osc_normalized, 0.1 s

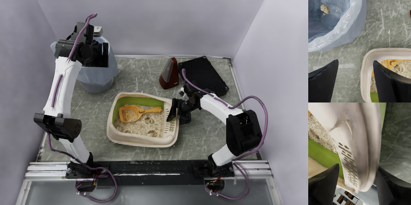R 229 -116 86, 4 53 -85, -8 -84 -53, 60. L 401 235 325, 66 -6 -75, -6 -100 3, 64. Camera -177 8 946, 52 -3 -86, -1 -100 2

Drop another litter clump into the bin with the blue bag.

[0.000, 0.000, 0.000, 0.000, 0.000, 0.000, 0.53, -0.062, -0.053, -0.036, -0.005, 0.041, -0.003, -0.48]
